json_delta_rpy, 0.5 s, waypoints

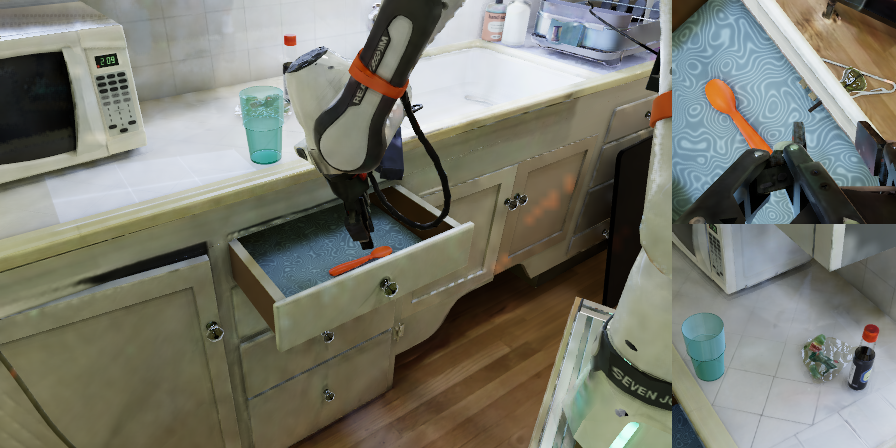R 443 -167 -53, -21 -22 -95, -43 89 -11, 42. Camera 107 510 484, 42 -71 -56, -86 -51 0

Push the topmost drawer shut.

{"arm": {"position": {"x": -55.3, "y": 54.3, "z": -20.3}, "rotation": {"roll": 13.8, "pitch": -15.7, "yaw": -37.9}, "grip": 0.47}}
